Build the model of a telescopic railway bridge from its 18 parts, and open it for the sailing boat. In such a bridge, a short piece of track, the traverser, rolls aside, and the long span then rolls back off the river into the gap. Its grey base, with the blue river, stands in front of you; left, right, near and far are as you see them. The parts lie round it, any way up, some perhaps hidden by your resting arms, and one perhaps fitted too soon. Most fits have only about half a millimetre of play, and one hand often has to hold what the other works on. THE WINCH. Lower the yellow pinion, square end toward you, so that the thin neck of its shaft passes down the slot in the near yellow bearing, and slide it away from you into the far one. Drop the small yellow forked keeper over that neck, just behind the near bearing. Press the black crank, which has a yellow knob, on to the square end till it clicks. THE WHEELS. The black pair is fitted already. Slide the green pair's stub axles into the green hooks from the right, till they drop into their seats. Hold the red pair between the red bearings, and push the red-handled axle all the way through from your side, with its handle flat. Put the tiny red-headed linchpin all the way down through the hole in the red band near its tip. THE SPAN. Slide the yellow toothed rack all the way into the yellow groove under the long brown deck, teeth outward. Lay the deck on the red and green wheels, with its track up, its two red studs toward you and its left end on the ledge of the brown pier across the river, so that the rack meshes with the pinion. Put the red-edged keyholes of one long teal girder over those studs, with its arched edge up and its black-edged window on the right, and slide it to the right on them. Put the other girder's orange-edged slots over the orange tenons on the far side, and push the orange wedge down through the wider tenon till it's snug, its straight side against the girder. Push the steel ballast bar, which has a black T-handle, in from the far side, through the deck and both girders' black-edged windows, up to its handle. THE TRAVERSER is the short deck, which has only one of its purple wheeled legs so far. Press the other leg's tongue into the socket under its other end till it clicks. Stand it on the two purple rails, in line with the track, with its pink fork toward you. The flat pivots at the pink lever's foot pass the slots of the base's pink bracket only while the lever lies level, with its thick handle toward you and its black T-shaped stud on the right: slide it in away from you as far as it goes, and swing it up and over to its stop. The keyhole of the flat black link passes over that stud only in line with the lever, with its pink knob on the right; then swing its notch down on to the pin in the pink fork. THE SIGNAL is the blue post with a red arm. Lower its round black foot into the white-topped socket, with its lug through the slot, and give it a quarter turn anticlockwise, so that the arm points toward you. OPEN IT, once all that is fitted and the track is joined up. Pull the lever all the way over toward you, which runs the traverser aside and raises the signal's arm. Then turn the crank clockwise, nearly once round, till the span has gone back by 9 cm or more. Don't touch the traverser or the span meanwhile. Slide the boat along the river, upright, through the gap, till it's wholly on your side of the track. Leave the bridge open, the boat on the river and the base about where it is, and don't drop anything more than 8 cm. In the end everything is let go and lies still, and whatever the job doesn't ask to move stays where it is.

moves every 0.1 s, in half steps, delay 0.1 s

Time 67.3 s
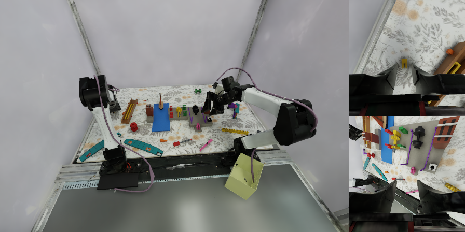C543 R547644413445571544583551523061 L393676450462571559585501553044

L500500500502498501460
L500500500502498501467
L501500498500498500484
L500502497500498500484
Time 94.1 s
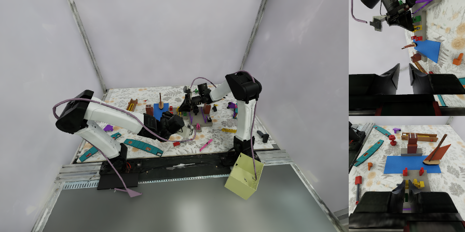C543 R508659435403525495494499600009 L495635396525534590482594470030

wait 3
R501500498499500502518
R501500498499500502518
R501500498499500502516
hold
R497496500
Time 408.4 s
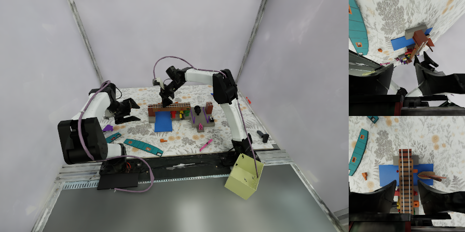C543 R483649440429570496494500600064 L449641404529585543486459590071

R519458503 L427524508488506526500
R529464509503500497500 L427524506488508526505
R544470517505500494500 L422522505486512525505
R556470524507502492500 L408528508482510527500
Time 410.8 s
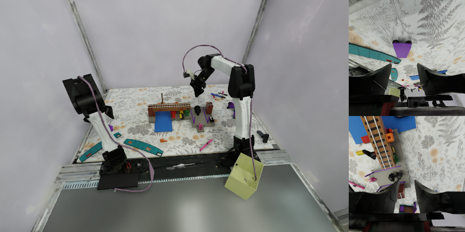C543 R539644458452587510515497599040 L400665410501600506522494597080

R590502496493504484500 L462504499492510506500
R595506494490504484500 L466506494492512506500
R594508491490504484500 L466506494492512506500
R603508494490504484500 L463508497492512506500
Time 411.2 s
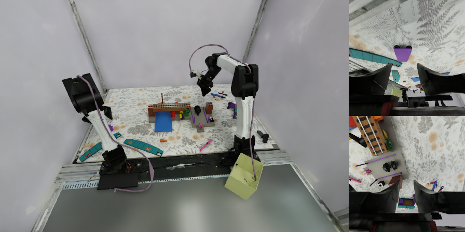C543 R552645460457590511519498598040 L397667410500600503526497597080

R589508495493504486500 L464506498492510506500
R592510494492504488493 L470508495493508505500
R590512490490502487493 L474506496495506506500
R600516488489502485495 L479508497498504506500
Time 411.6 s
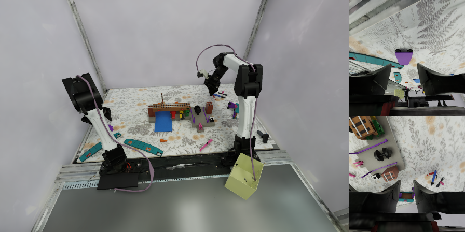C543 R565645462462591513524497597034 L395669410500600501529499596080

R585516486488502487500 L477506499498504506500
R590518487488502487500 L480506499498502506500
R590522487488502490500 L483504496496502505500
R598526487486502488500 L483504496
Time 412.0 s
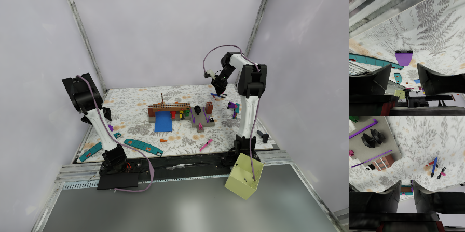C543 R577646462466593513528496596034 L395669411499600501530499596080

R584526488487502491500 L483502496
R587530485487502491500 L483502496
R585532486485502493500 L484500497
R593534487485502493500 L487496500
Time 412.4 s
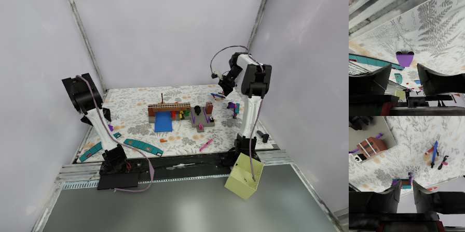C543 R590647462470594515532495595034 L394670410498600499530501595080

R576532486484500494500 L493494502
R573530486487500494500 L496496502
R561524487488498495500
R556522487490496497500
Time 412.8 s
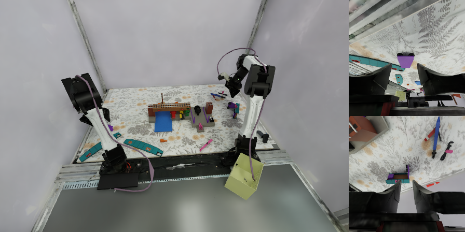C543 R601650461473595514536496593034 L392670410497600500530501595080

R550522488489496498500
R537522487487498500500
R532520488487498500500
R526520488489496501500
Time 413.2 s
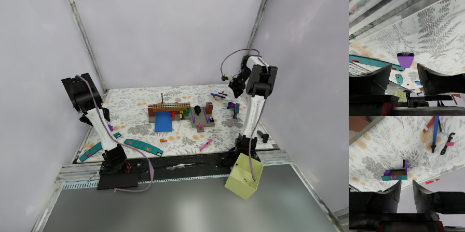C543 R607651461474595514537496593034 L392670410497600500530501595080

R527520487489496501500
R527522487489496501500
R520526489489498501500
R509530489489498501500
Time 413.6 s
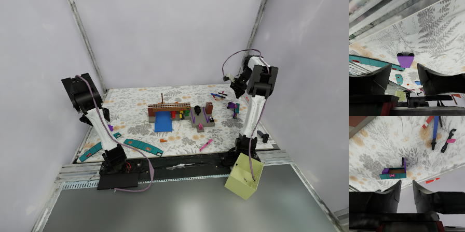C543 R610652461474596514536496593034 L392670410497600500530501595080

R502530491489496501500
R503530490489496501500
R503530490489496501500
R503530487489496501500
R503530487489496501500
R503530487487496502500
R502526489489496501500
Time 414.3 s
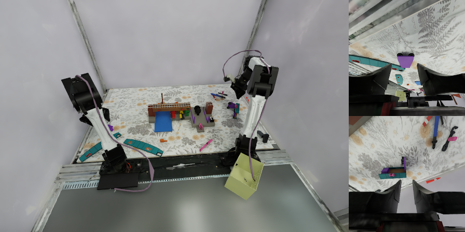C543 R610653461474596514536497593034 L392670410497600500530501595080

R503524490489498501500
R502516491492498501500
R502504491
R501496493
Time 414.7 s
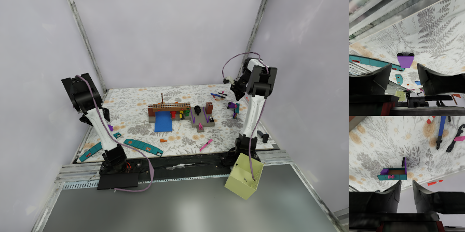C543 R610657461473596509535500594034 L392670410497600500530501595080

R501492496
R501492498
R500492503
R500494503
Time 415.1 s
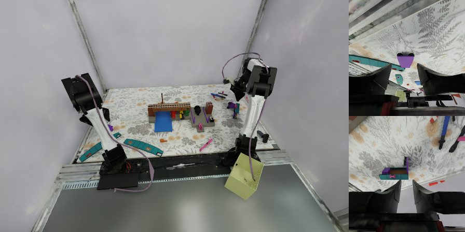C543 R610656460473596508534502594034 L392670410497600500530501595080

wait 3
R497508503
R496516502
R493534505
R490548505
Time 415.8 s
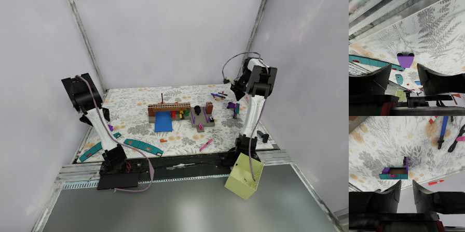C543 R610656460473596508534501594034 L392670410497600500530501595080

R489554507
R491540511
R490534512506500500500
R487534512
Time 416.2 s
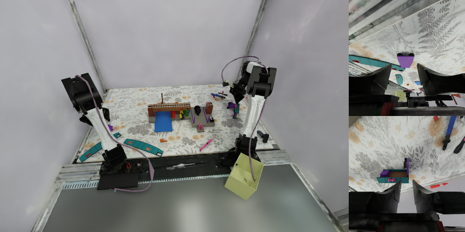C543 R610661460473596508534501594034 L392670410497600500530501595080

R485536508
R485532508
R485528508
R485532505
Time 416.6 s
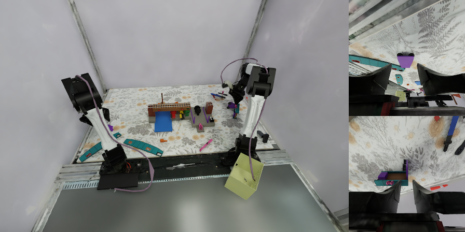C543 R609664460473596508534501594033 L392670410497600500530501595080

R482538506
R482540506
R482538506
R482538506
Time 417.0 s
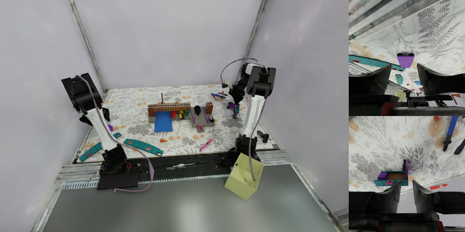C543 R609664460474596509534500594033 L392670410497600500530501595080

R482538506
R482538506
R482538506
R482540506
R482538506
R482538506
R486528504
R492518503500500500500
R496508502
R500498500
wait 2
R502492501
R504486501
R506476500
R508468497
R508466494
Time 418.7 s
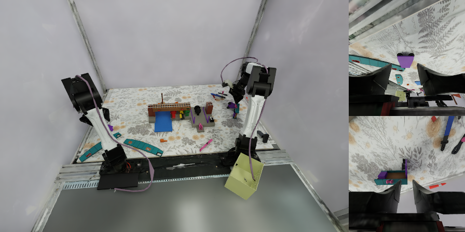C543 R610661461474596510534499594033 L392670410497600500530501595080

R509466492
R509474489
R506480490
R502490491
